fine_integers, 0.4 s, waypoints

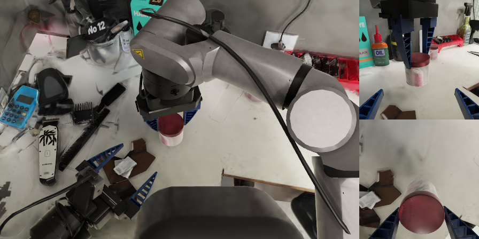R 414 10 104, 0 0 -100, 25 -97 0, 55. L 331 82 95, 74 -67 0, -67 -74 1, 90. Camera -1 10 857, 49 -2 -87, -2 -100 1
41438,969,10353,31136,3883,11,5522,33134,8161,9521,17928,-6829,17885,8974

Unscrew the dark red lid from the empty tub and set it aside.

39558,2483,11609,31139,3863,-14,1436,33124,8145,9512,17929,-6833,17872,8864
